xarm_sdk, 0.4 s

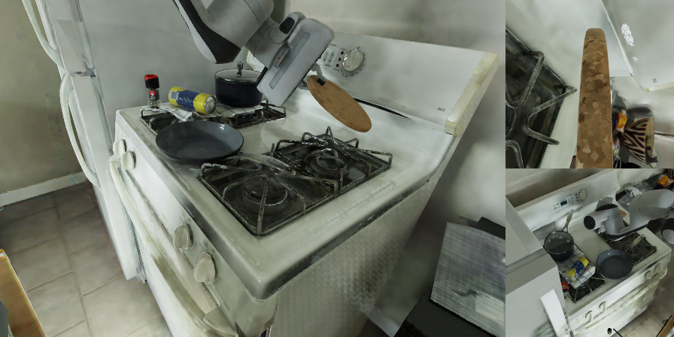R 719 33 181, 39 -78 -49, 25 -43 87, 11. Camera 222 -355 323, 54 66 -53, 79 -61 6
arm.set_servo_cartesian([719.0, 32.9, 180.5, 119.5, 1.4, 27.6])
arm.set_gripper_position(115)

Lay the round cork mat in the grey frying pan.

arm.set_servo_cartesian([645.4, 69.5, 199.7, 119.9, 0.0, 33.6])
arm.set_gripper_position(0)
